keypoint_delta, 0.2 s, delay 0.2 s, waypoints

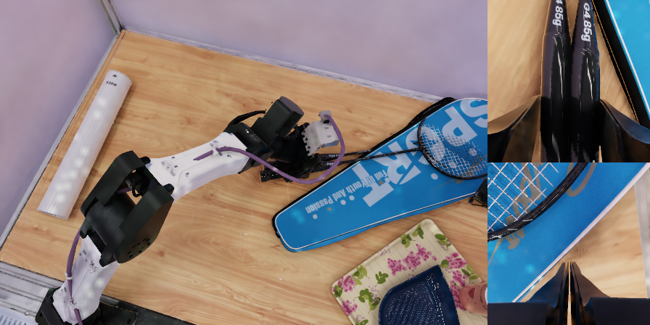R 550 715 197, 22 92 34, 84 0 -54, 0. L 149 713 282, 76 65 6, 16 -9 -98, 50. Camera 745, 0 93 37, 100 0 0

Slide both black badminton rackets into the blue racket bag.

R499500500500499500500499500 L505506495495508507494506497
